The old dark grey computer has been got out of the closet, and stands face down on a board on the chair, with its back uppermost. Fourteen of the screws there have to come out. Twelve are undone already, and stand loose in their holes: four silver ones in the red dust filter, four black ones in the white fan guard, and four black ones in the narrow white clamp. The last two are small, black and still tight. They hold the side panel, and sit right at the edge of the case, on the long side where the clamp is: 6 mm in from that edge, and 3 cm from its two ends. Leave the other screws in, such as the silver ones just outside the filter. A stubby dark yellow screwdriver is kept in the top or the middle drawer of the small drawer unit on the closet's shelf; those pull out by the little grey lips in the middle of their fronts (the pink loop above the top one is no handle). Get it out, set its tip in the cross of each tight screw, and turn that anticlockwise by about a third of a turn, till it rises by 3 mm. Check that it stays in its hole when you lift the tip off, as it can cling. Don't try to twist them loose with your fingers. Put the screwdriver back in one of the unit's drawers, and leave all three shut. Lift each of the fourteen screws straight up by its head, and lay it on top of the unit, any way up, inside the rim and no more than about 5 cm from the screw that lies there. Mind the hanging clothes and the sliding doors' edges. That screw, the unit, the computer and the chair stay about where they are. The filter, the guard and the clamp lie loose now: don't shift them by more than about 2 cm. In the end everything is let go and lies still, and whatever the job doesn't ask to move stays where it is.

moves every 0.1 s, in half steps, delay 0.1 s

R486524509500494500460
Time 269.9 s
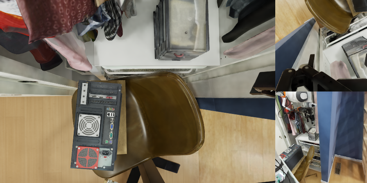C585 R571593247501600499411501545089e538510133

R471550519501486498460
R463566524499482497460
R457582528499478497469
R459586529500476496478
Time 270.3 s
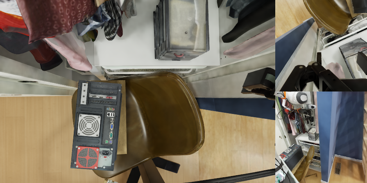C585 R566600250501600499408501539058e538510136

R465580525501476496488
R465580525502476494500
R465580525500474494500
R468576522500476494500
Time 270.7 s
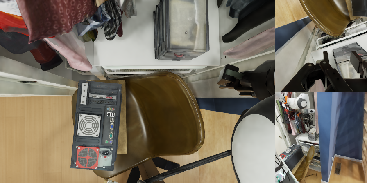C585 R560612255502600499404502529046e540511142

R465578525500476494500
R464580527501476496500
R465576525501476496500
R465580525501474496500
